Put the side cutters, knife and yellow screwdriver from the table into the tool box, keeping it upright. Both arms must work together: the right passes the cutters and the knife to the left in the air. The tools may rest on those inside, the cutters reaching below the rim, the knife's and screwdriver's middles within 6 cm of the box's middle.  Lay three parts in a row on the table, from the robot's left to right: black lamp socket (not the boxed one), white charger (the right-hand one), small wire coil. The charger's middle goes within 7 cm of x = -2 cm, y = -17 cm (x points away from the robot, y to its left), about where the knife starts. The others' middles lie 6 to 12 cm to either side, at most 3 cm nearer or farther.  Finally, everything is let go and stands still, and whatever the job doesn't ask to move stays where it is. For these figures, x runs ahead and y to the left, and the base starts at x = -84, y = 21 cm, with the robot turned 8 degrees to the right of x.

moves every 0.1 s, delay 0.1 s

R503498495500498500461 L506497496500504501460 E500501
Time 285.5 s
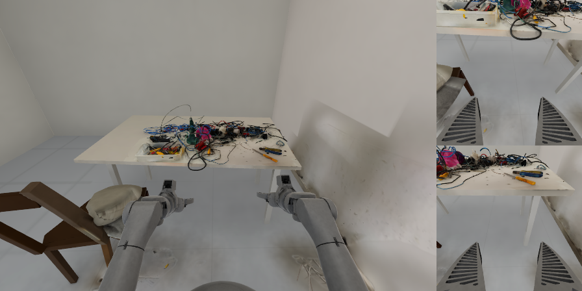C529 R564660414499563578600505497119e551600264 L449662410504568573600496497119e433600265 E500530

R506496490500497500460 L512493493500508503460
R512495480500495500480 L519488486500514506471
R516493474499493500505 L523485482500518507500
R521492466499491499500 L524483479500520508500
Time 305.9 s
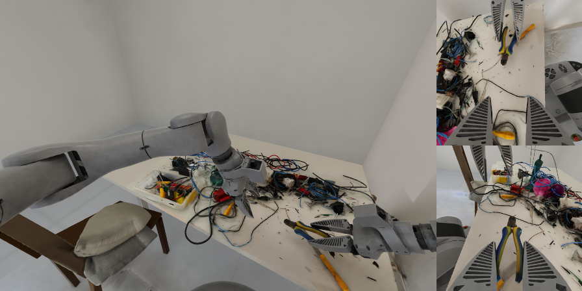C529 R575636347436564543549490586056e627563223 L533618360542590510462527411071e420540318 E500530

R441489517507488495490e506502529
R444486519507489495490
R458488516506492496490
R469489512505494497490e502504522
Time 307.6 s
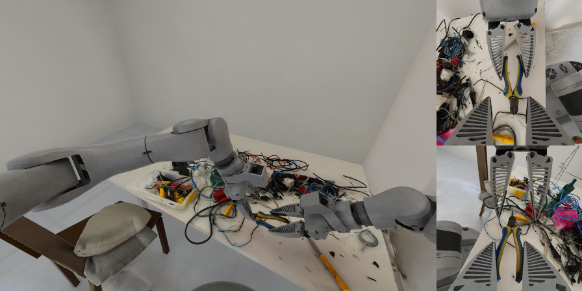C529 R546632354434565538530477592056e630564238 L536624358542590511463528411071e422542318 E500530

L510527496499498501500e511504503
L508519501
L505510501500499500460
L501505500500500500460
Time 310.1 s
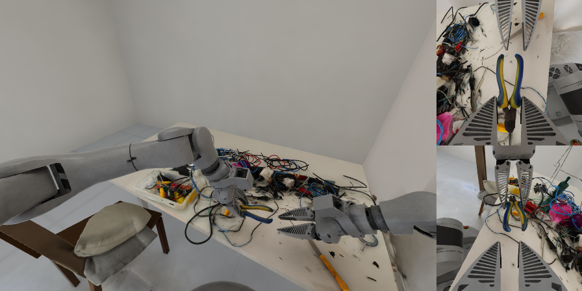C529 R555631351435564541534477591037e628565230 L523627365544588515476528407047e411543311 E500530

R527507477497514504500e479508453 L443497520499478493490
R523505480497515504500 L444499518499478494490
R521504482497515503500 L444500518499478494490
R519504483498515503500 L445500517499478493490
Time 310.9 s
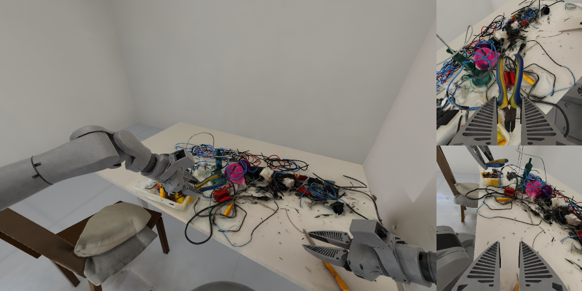C529 R573633337449562559568488572039e613566200 L480619383545578544540526412047e387544281 E500530

R518502485498515504500 L448505521499479493490
R519502486498515504500 L449507522499479493490e496513478
R520502486498515503500 L451508524499478492490e500521483
R520501485498515503500 L454514522497478492490
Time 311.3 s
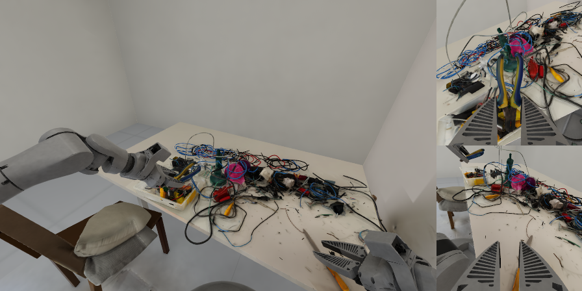C529 R581635331460562568584494555039e603563188 L456618394537572559570520432047e385546271 E500530

R519502485497515503500 L455515524498479492490
R520503485497515503500 L455510529499479492490
R519505486498514503500e470498485 L455511529499478491490
R519507486498514503500e469499486 L456510530499478491490
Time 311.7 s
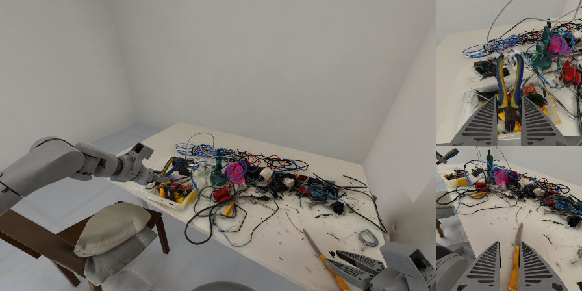C529 R588636325471562573593500537039e593561181 L436622405525570567589510456047e387555269 E500530

R517512487498513503500 L459515528499480492490
R514515489498511502500 L462517528500481492490
R509515493499507501500 L476519520501487494490
R506515496500503500500 L490521512501494496490
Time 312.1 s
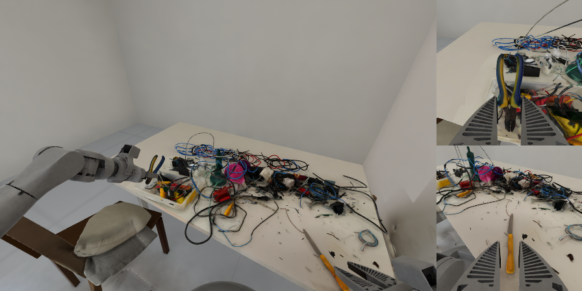C529 R592641321479563574597504524039e585561178 L422628413515569571597501478047e390562271 E500530

R504508500 L495514505
R503501502 L497504503
R502498503 L498498503
R502498502 L498498503
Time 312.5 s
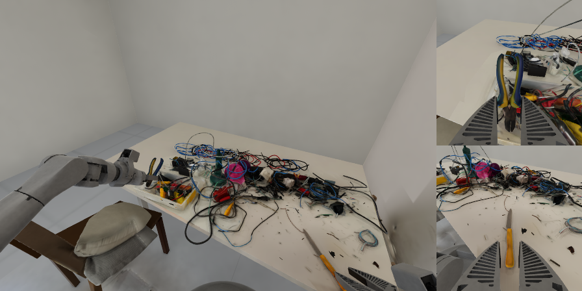C529 R593644320480564574597504522039e584562178 L420633414515569571598499481047e392565271 E500530

R502499502 L498498503
R501499502 L498498502
L499498502
L499499501
hold
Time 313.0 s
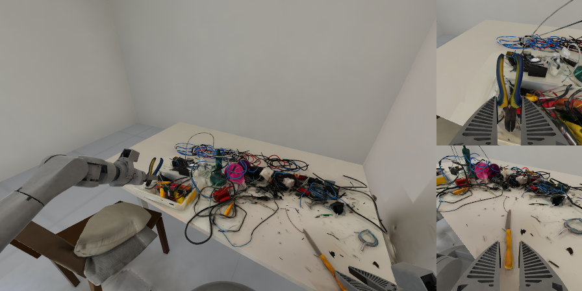C529 R594644321480563575597504522039e584562178 L420633415514568572598499481047e392565271 E500530

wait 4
R499507502 L499510500
R497514505 L499521501500499501490
R499517504 L501529499
R500516502499500500500 L501529499
R501513501 L501523499
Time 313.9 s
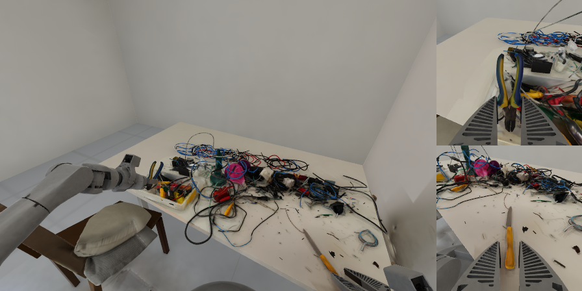C529 R593650322480564575597504522039e584565180 L419642415513568572598500482047e393567272 E500530

R501511500 L502517499
R501507499500500500461 L502508500500500500514
R501502500500500500461 L502504499499500500512
R500501500500500500482 L501503498499500500511
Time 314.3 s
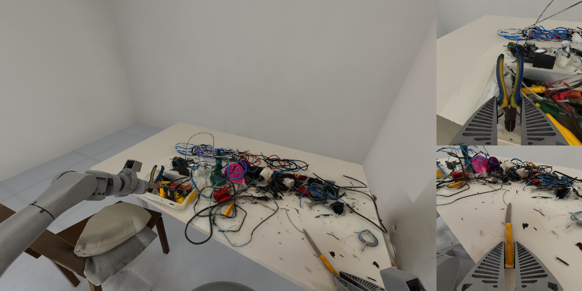C529 R593652322481564575597504522014e584566180 L419646416513568572598500482055e394569272 E500530

R500501500500500500488 L500502498
R500501499500500500488 L500503498
R500501499500500500488 L500503498
L501502498
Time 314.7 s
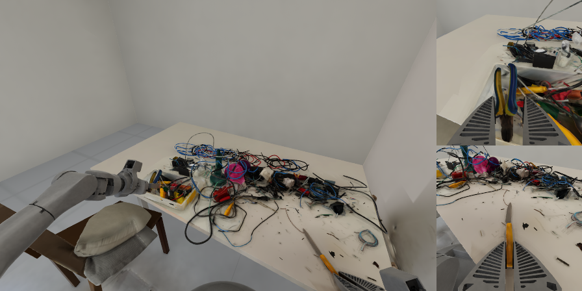C529 R593652322481564575597504522014e584566180 L419646416513568572598500482057e394569272 E500530

L501502499
hold
hold
hold
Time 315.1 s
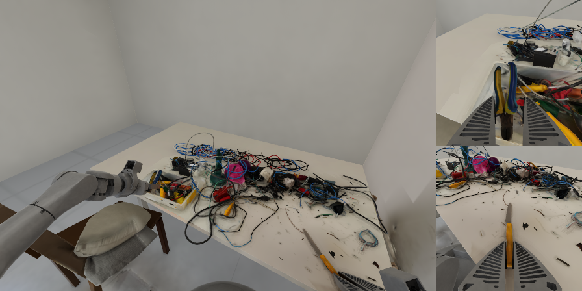C529 R593652322481564575597504522014e584566180 L419646415513568572598500482057e394568271 E500530

hold
R500494500 L500489498
R500488500 L499478496
R498478502500498500490 L498460493
R495473504500497499490 L499449489500502501500
R485472509501492498490 L516455482500510504485
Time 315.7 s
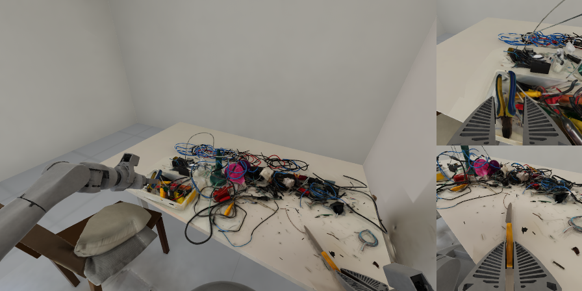C529 R592645323480564574597503524014e586565180 L420632413514568572598499482057e391565269 E500530

R478473514502488498490 L530466476501516507485
R475481517503486498490 L539479473501519508494
R474487519503485497490 L541489473500520508500
R475491520504485496490 L541494474501520508500
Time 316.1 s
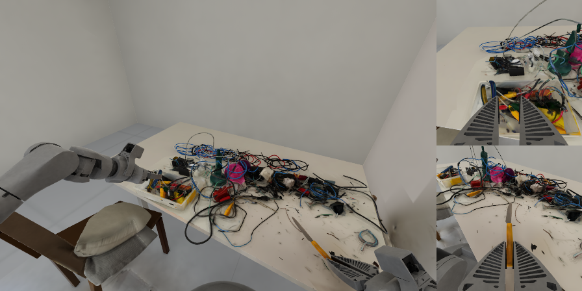C529 R584639327470563572592500538014e592564183 L433623404524570568592507461041e387557267 E500530

R475492521504485496490 L540489477502520508500
R474493520504485497490 L543490476502521508500
R475492521504485497490 L543488479502521508500
R475493521503485496490 L544489480502521507500
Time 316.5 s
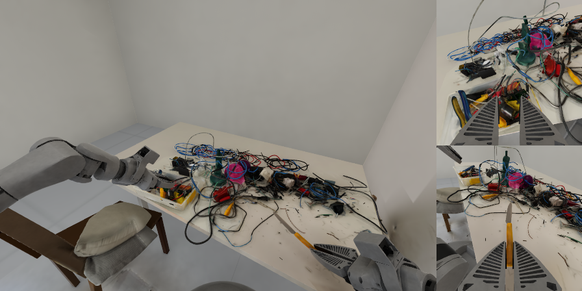C529 R574637334459561567583493556014e602568191 L451622393535573558575515436041e385549268 E500530

R474493521504485496490 L545487481503521507500e502493514
R475494520504485496490 L547488481503521507500e504498517
R475492520504485496490 L550491479502520507500
R475491521504485496490 L550491481502520507500
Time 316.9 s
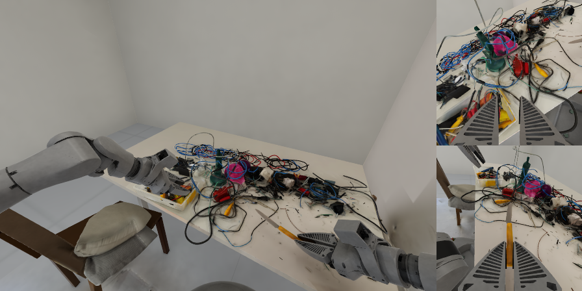C529 R564635341449561561569487571014e612571203 L470621383543577547551522417041e386546275 E500530

R476492521504485497490 L550490482503521507500
R477492521504485497490 L551490483503521506500
R477491521504485496490 L552490483503521506500
R480491519504487496490 L554489483503521506500
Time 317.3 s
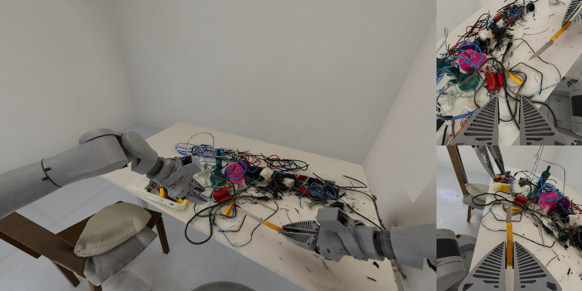C529 R554634348440561551553482583014e619573217 L490622374546582533522526406041e391546287 E500530

R483491518504489497490e509504533 L555489483503521506500
R487493514503492498490e505504526 L554490483503521506500
R491492513503494498490 L553490484503521506500
R495494507501497499490 L552491484503521505500
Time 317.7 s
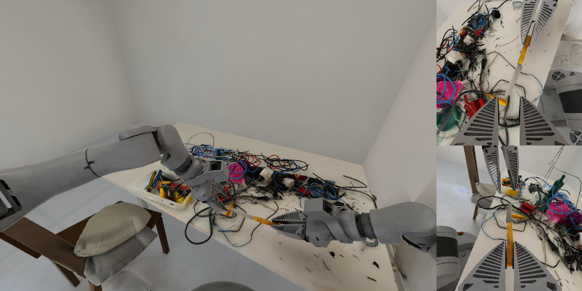C529 R547633353436562545540477589013e623574229 L511622364546587520492527404041e401544302 E500530

R498495504 L551492484502520505500
R499498500 L540493488502515504500
R499499499 L530492493502511503500
R499498499 L516495497502506501500
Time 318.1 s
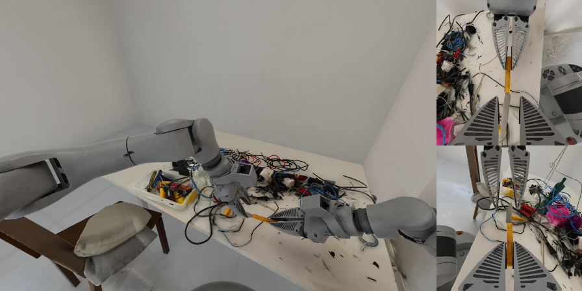C529 R547632355436562545539476589013e623574231 L529621357543590510466526410041e414541314 E500530

R498498499 L507496501
R499499500 L502499501e500495501
L501499501e500495501
L501497501
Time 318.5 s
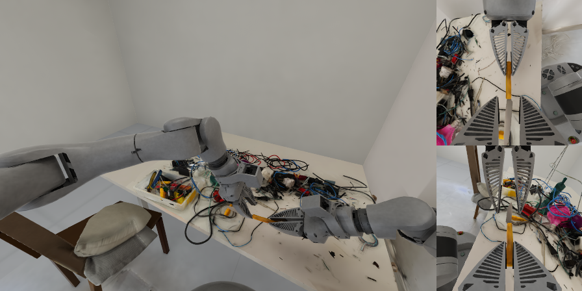C529 R546632354435562544539477589013e623574231 L531621357543590510464527411041e416539316 E500530

hold
hold
hold
hold
hold
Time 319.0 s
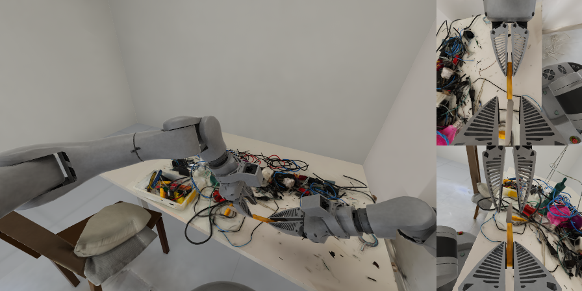C529 R546632354435562544539477589013e623574231 L531620358543590510464528411041e417539316 E500530

hold
L505508499499499500500
L510517500
L513524501499498499500
L514525502499497499500
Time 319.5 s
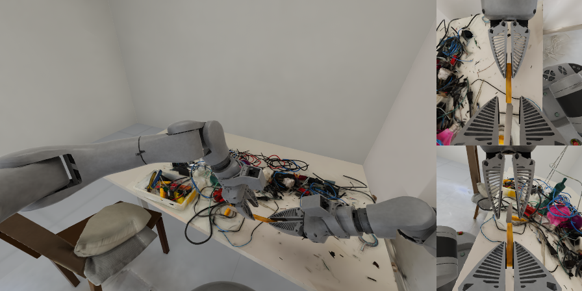C529 R546632354435562544539477589013e623574231 L534624357544589510465527410041e418541317 E500530

L512523501
L510521502
L506512502500500500460
L502504500500500500460
